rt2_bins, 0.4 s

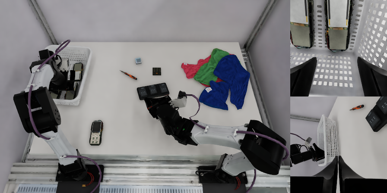R 277 13 172, 91 31 -26, -12 -40 -91, 0. L 371 423 85, 31 2 -95, 3 -100 -2, 74. Camera -171 11 964, 50 2 -86, 1 -100 -1

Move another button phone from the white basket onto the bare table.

0 128 128 128 128 128 128 255 128 128 128 129 127 128 32
